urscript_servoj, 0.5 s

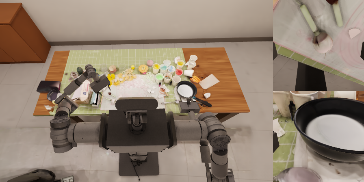R joints 61 -74 -76 -119 27 25 -7, 369 -421 110, 93 -1 -37, -2 -100 -1, 80. L joints -129 -67 139 -106 -61 105 -97, 435 276 129, -15 -22 -96, 59 -80 9, 80. Camera -170 -6 1255, 48 1 -88, -2 -100 -2
servoj([1.0636, -1.2909, -1.3317, -2.0829, 0.4724, 0.4345, -0.1161]) # right
rq_move(0) # right
servoj([-2.2439, -1.1769, 2.4290, -1.8440, -1.0644, 1.8359, -1.6934]) # left
rq_move(0) # left

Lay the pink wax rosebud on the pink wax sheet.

servoj([-2.2222, -1.1665, 2.5514, -1.7858, -1.1255, 1.6690, -1.9634]) # left
